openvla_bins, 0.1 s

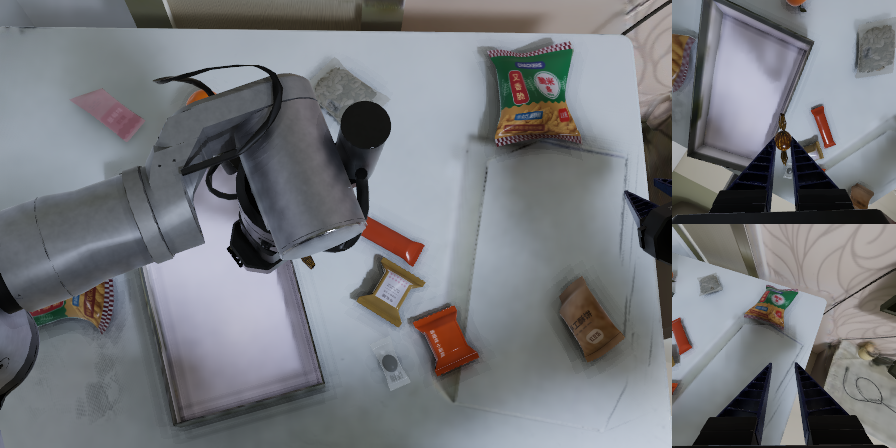R 335 -37 864, -28 -42 86, 92 -38 12, 35. L -47 18 840, -8 18 98, 79 -58 17, 22. Camera 913, 0 -28 -96

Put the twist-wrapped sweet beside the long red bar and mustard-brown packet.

128 128 128 128 128 128 88 134 128 134 128 130 134 29
